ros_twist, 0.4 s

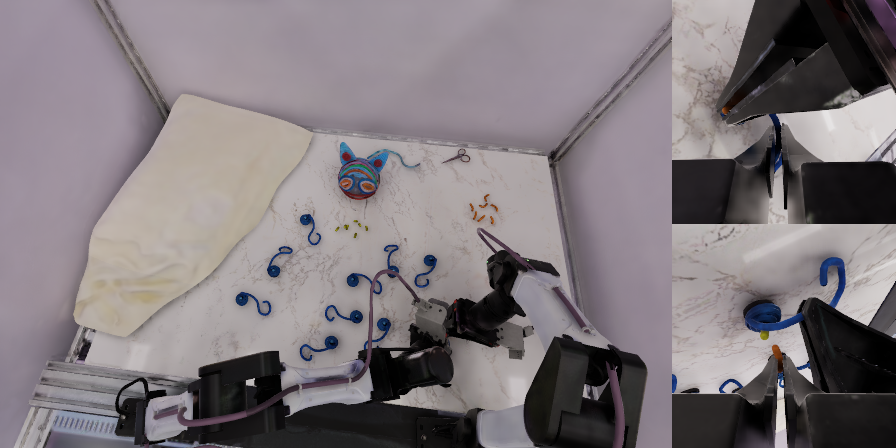R 205 -257 52, -29 32 -90, -91 21 37, 5. L 170 -269 38, 53 -66 -53, -40 -75 53, 5. Camera 54 -30 864, 44 2 -90, 6 -100 1

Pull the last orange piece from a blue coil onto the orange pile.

right_twist: {linear: {x: 0.001, y: 0.000, z: 0.004}, angular: {x: 0.00, y: 0.00, z: 0.00}}
right_gripper: {position: 0.000}
left_twist: {linear: {x: 0.000, y: 0.000, z: 0.000}, angular: {x: 0.00, y: 0.00, z: 0.00}}
left_gripper: {position: 0.000}
